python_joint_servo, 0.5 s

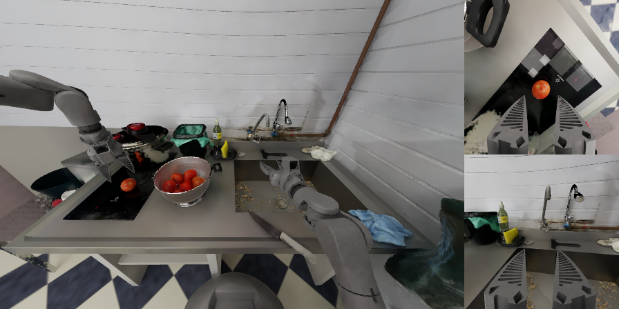R joints -70 -3 -3 -148 1 -51 3, 579 -168 120, 96 14 -24, 14 -99 0, 76. L joints -89 66 154 -72 5 -48 -61, 508 537 102, 13 10 -99, -69 72 -1, 78. Base. Camera 48 25 514, 84 -1 -54, 0 -100 1
right.servo_j([-1.222, -0.049, -0.060, -2.576, 0.016, -0.895, 0.060])
right.gripper.move(0.076)
left.servo_j([-1.546, 1.160, 2.688, -1.258, 0.086, -0.834, -1.069])
left.gripper.move(0.078)
base.move(0.000, 0.000, 0.000)

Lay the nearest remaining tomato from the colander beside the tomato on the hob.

right.gripper.move(0.077)
left.servo_j([-1.890, 1.218, 2.778, -1.560, 0.030, -0.771, -1.261])
left.gripper.move(0.079)
